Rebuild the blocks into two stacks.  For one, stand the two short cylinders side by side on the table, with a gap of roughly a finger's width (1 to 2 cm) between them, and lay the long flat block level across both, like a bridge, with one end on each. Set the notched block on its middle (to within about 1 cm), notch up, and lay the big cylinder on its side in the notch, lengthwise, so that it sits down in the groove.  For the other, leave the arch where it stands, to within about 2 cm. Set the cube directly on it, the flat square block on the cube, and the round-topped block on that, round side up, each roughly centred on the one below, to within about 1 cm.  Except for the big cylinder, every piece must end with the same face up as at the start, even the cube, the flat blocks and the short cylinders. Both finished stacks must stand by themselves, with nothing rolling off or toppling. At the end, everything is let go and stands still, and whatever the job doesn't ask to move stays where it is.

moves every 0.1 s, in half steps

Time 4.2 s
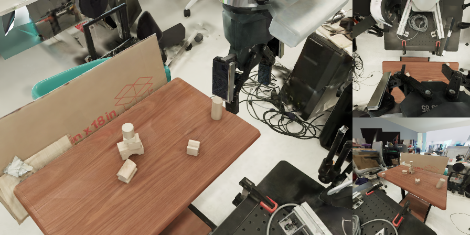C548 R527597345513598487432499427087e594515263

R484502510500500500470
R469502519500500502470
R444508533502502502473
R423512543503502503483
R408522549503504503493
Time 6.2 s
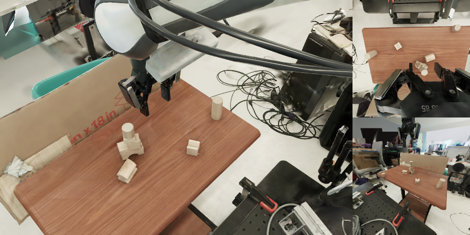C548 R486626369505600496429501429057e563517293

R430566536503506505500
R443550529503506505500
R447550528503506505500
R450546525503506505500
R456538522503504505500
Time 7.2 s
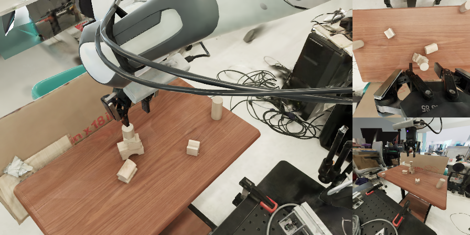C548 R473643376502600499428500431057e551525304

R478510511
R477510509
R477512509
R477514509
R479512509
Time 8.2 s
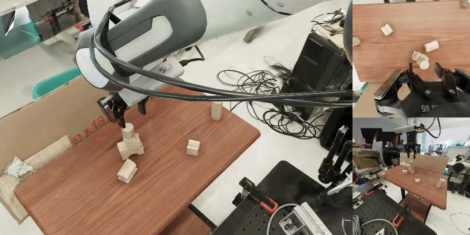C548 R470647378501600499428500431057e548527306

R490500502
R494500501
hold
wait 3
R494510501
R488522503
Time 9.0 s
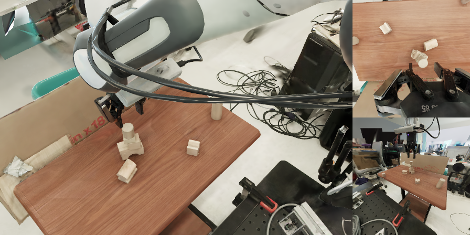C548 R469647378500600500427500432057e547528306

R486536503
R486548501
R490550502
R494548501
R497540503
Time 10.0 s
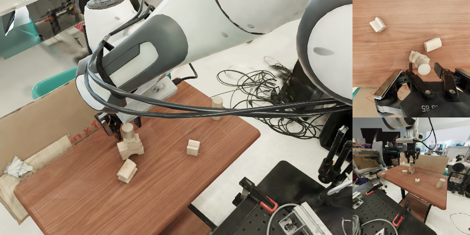C548 R467659378500600499427500432057e543533310

hold
hold
R502498502502500500460
R502498502502500500460
R502500500502500500460
R502500500500500500460
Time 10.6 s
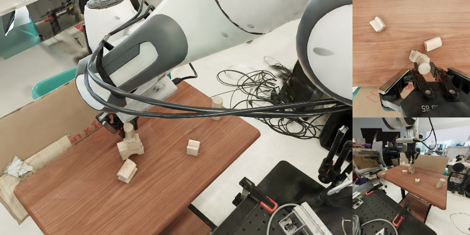C548 R467659379500600500427500432032e543533310

R502500500500500500465
R504500499500500500471
R504500499500500500471
R504500499500500500471
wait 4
R502486498
R502472498
R520462489
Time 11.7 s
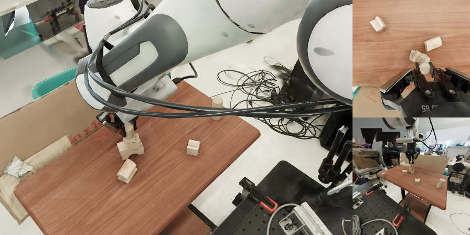C548 R467658379500600500427500432029e543532310

R538456479
R566466463
R587480450
R582488453
R582502453
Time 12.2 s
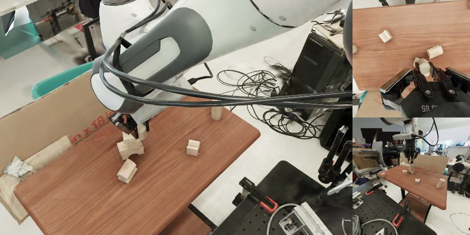C548 R476655374501600500425500433029e549527305

R584514453
R580520456
R580530456
R577538459500494502490
R563532468500494502490
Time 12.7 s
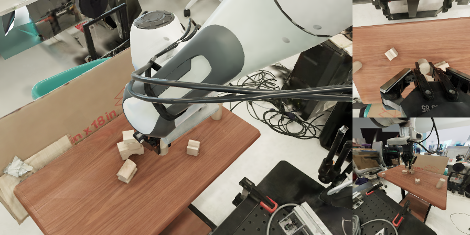C548 R489662367501600499425500434029e553523302

R553540472500494502490
R544544478500494502490
R532534485500494502490
R525538491
R516538497
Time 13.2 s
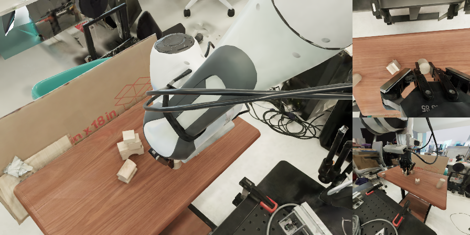C548 R497670363501600500425500434029e554523303

R510542500
R505532503
R503530505
R499526506
R500524508
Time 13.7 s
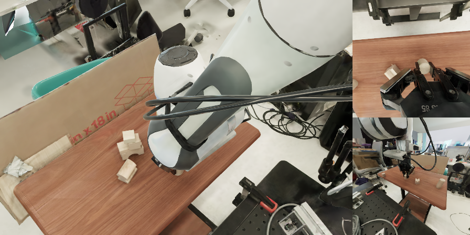C548 R498675362501600500425500434029e552525305

R500524508
R500518508
R500518508
R498520509
R498518509
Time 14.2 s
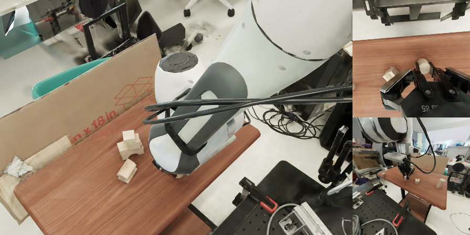C548 R498678362500600500425500434029e551527307

R498516509
R498510509
R496506509
R496504511
R496504511
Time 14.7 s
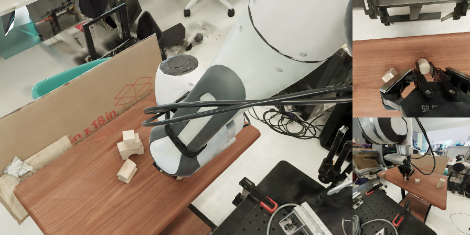C548 R498680362500600500426500433029e550527307

R496504509
R495504507
R495502505
R494502501
R496500499
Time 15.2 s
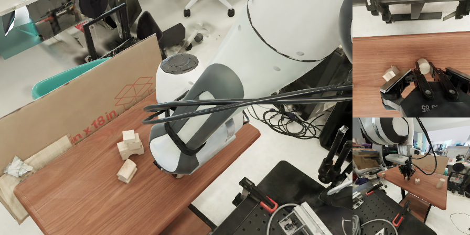C548 R498680364500600500427500432029e550528308

R495500497
R497498497
hold
hold
hold
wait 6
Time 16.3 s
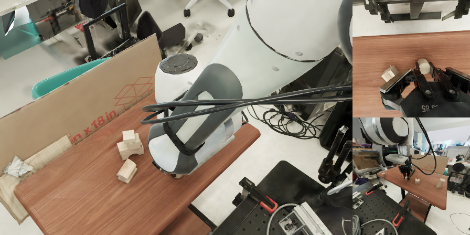C548 R497680363500600500427500432029e549528308

hold
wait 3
R502498498500500500529
R502498498500500500529
R502498498500500500529
R502498498500500500521
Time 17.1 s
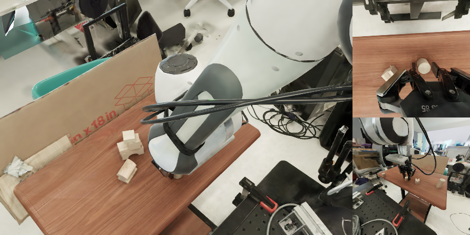C548 R497680363500600500427500432049e549528308

R502498500500500500512
hold
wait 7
R503486497
R503472497
R500448490
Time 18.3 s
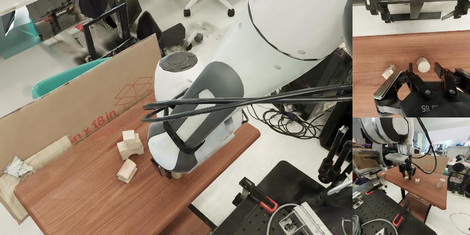C548 R497678364500600500427500432057e550527307

R494432483
R483430459
R472434437
R471452433
R466470421
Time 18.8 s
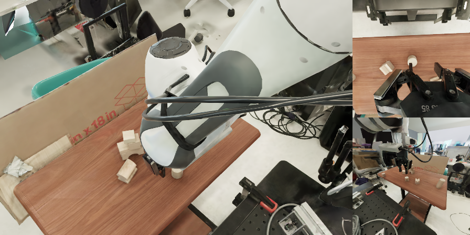C548 R493667357499600499428499431057e555522299

R466484417
R463492414
R460500410
R458504413
R460508419
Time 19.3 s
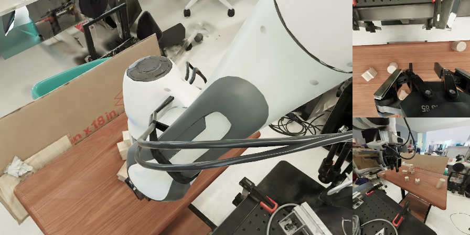C548 R486666340500600498427498431057e555520294

R458512421
R456516422
R462516439506502501500
R461520443506502501500
R462522449507502503500
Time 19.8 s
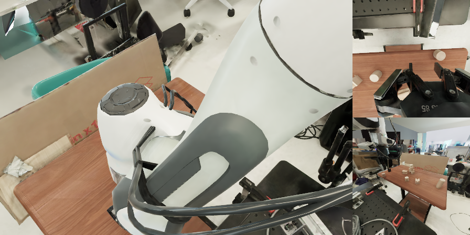C548 R480667327501600498427499431057e553520291

R464524457505502503500
R465528463
R467528470
R468528476
R469526480505502503500
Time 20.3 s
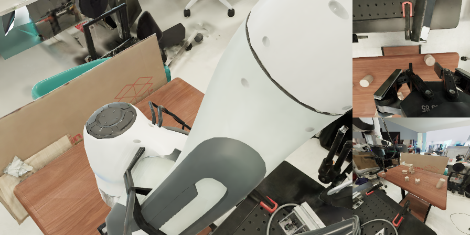C548 R477669319502600498427500432057e551520290

R473524488505502503500
R471522490
R471522490
R469522488
R469522488
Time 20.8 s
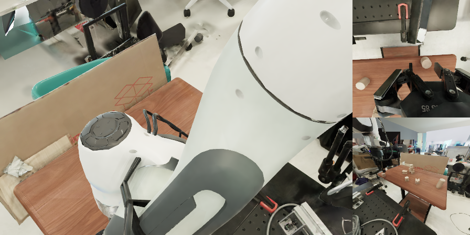C548 R475670315502600498427500432057e550521289

R469522490
R472520496
R473518500
R474516504
R474516504
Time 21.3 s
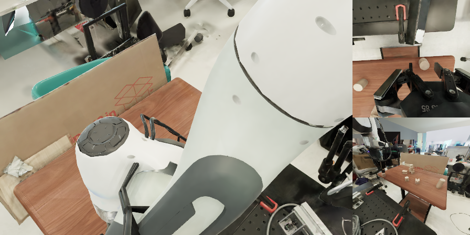C548 R475671314502600498427500432057e550521289

R474516504
R478516503
R484512501
R491508504
R497502505
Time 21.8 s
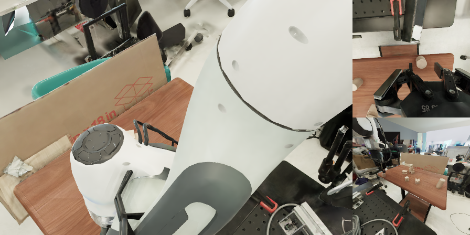C548 R471673314500600500426500432057e546523290

R501498504
R503496503
R504496501
R504496499
R504496499
R504496499
R504496499
R504496499
R504496499
R504496499
R504496499
R504496499
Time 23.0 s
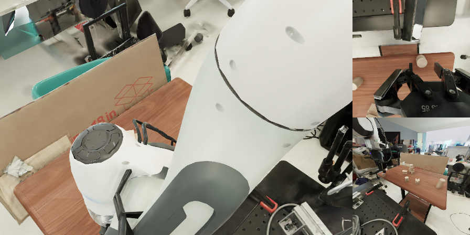C548 R471673314500600500426500432057e546523291

R504496499
R506498499
R506500499
R506500499
hold
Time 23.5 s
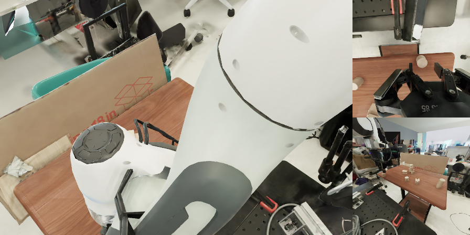C548 R471673314500600500426500432057e547523290

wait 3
R500512498
R502524498
R500534498
R498544498
R492550500
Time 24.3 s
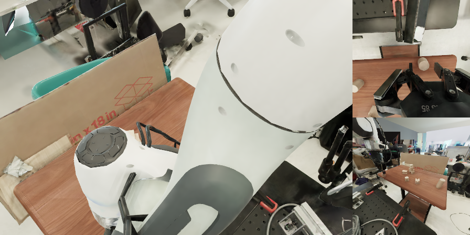C548 R473675314501600500427501432057e546523291

R490552500
R488542501
R486532501
R484522501
R484516501
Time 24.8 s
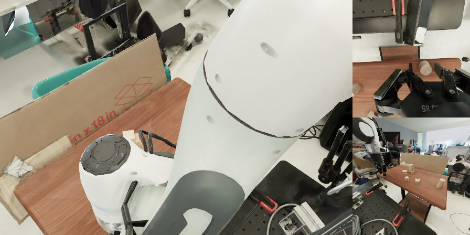C548 R474679314501600500427501432057e543525292

R484514501
R484514501
R484514501500502502460
R488512503500500500460
R490510502500500500460
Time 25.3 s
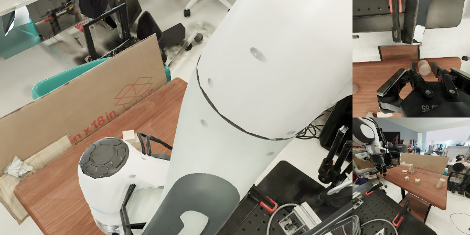C548 R472680314500600500427500432039e542526293

R494504501500500500460
R498500500500500500465
R500500500500500500471
R502498500500500500471
R502498500500500500471
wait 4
R502484500
R502468500
R510458516500494500490
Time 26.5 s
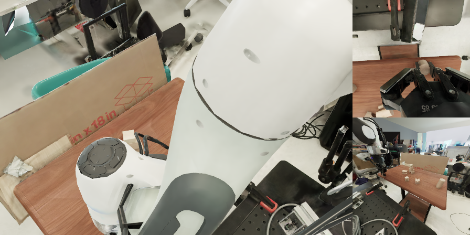C548 R471680314500600500427500432028e541526293

R518446535500486500490
R529450549500472498490
R539456557497460497490
R543466554497450497490
R541474548497446497490
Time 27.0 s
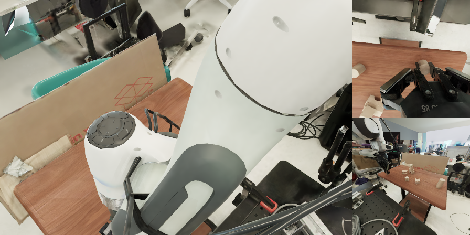C548 R473675323499600502438500422028e546524294

R538478541497444495490
R536480535497442495490
R534482534497442495490
R532482536497442497490
R530482536497440497490
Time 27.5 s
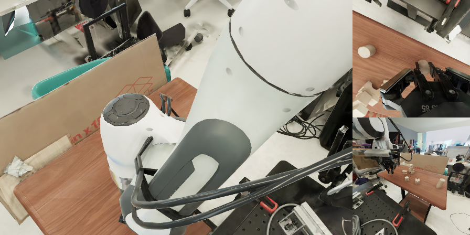C548 R478674333499600501470501405028e548524297

R529482539497440497490
R527482539497440497490
R525484540497440497490
R525486540497442497490
R525488540497442497490
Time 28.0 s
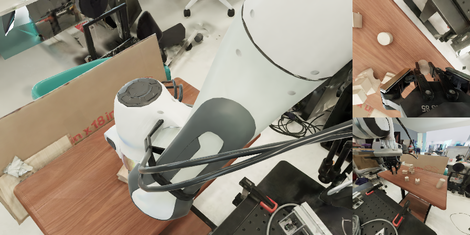C548 R482674341499600501504501400028e551524300

R523492542497440497490
R524494544497440497490
R522498544497440497490
R522502546497442497490
R520508547497444497490
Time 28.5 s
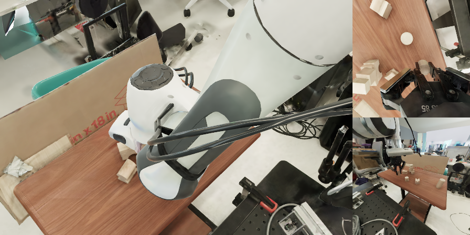C548 R486673349499600502537502407028e553524304

R518510543497450497490
R514510534495460497490
R509514525495468497490
R506516517495474497490
R503516514497478497490
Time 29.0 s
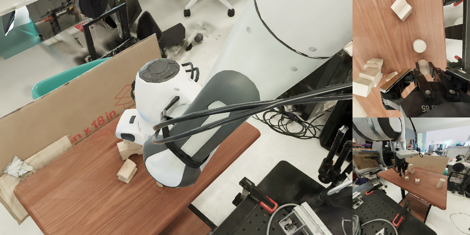C548 R489676355499600501554502416028e553526308

R503516512498480498490
R500516510498484498490
R500516508498488500490
R497516507498492500490
R497510507498494500490
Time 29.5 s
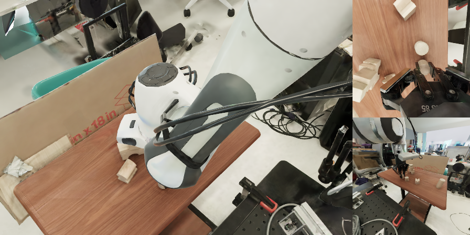C548 R489679355501600501559500419028e552528310

R495506507498494502490
R496502509
R496500509
R498498509
R498498509
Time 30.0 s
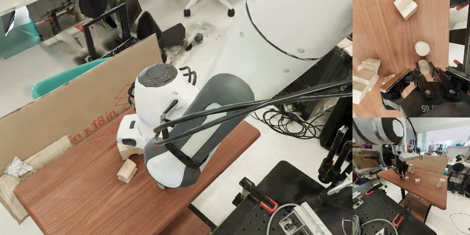C548 R489680356501600500560500420028e552528311

R497500507
R497500503
R496500499
R495500497
R497500497
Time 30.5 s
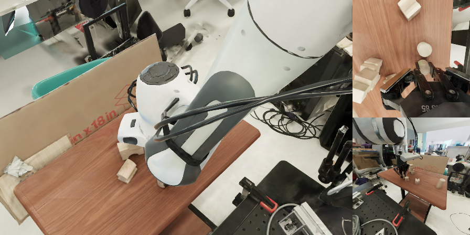C548 R489680357500600500562500421028e552528311

hold
hold
hold
hold
R500500498500502500529
R500500498500502500529
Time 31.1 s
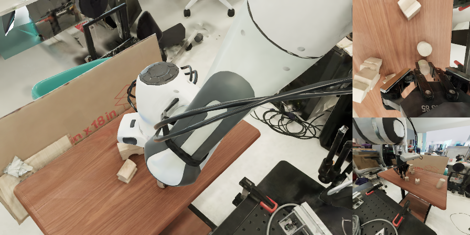C548 R489680356500600500562500421028e552529311

R500500498500502500529
R500500498500500500521
R500500498500500500513
hold
hold
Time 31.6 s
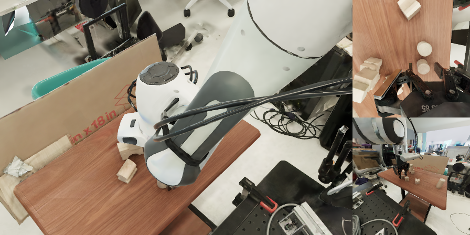C548 R489680356500600500561500421058e552528311

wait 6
R502486500
R502470500
R500446502500502498500
R501422506500504498500
R497398515499514496500
R494382522499522496500
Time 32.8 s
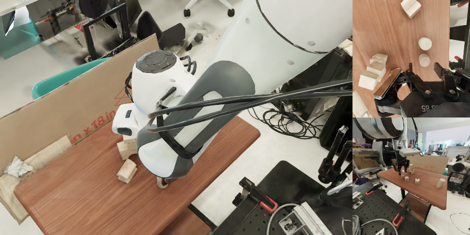C548 R486672357498600500558501418058e554526308

R481382537499530496500
R471388545499536494500
R461412554499540494500
R452434560497540495500
R462462543497530495500
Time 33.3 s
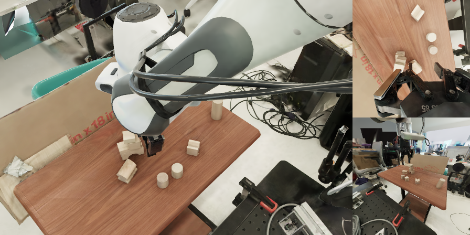C548 R478654366497600502540503409058e556523304

R460486543496528493500
R462504543496526493500
R468508542496524493500
R472514543496520493500
R480516539498516492500
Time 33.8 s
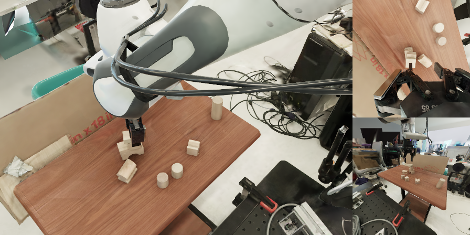C548 R471654372496600500528501404058e552527308

R483516536498514492500
R488514531498512492500
R495508526500510490500
R499506523500508490500
R502506520500508490500
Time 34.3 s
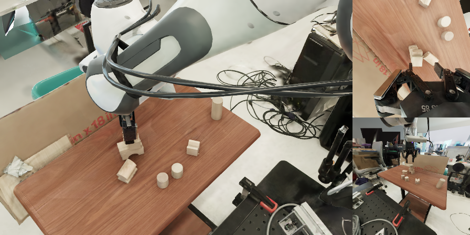C548 R467657375496600499524500403058e549530312

R502508520500508492500
R503512522502508491500
R505510521502506491500
R506506519502506491500
R508502517502504491500
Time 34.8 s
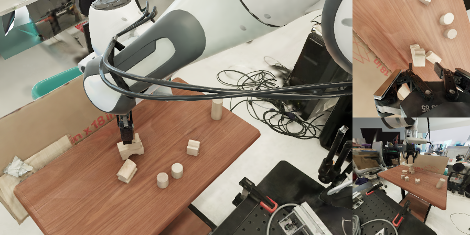C548 R465659377496600499521500402058e548532314

R511500514502504491500
R513498514502502491500
R513498512502502491500
R510498510502502491500
R508498507501502494500
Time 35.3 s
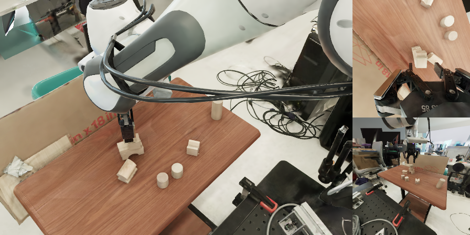C548 R467659378499600500520500402058e547532314

R503500503
hold
hold
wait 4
R500510498
R500522498500498500500
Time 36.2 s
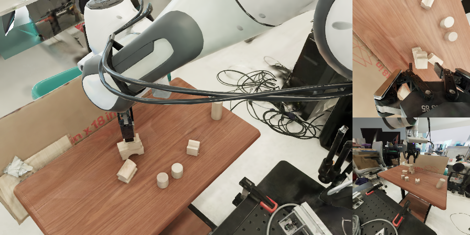C548 R467659378501600500520500402058e547533315

R500532500
R498538500
R497528503
R493518506
R490508508503500505500
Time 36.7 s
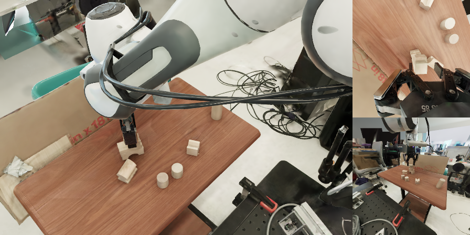C548 R468664377503600498521498402058e545535316

R490502508503500505500
R489502506503500505500
R493502506
R497504503503500503460
R500504500500500502460
